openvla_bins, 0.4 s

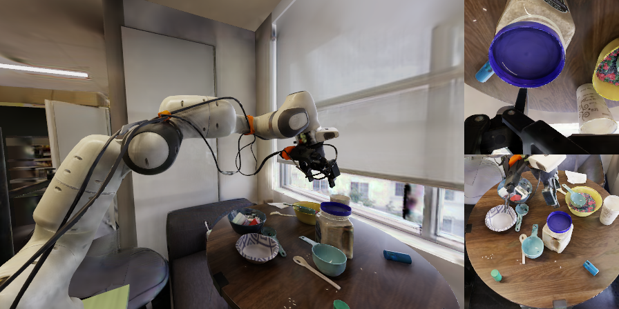R 337 111 617, 35 92 20, -37 -7 93, 88. Camera 403, -2 -100 -8

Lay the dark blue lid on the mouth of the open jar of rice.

done
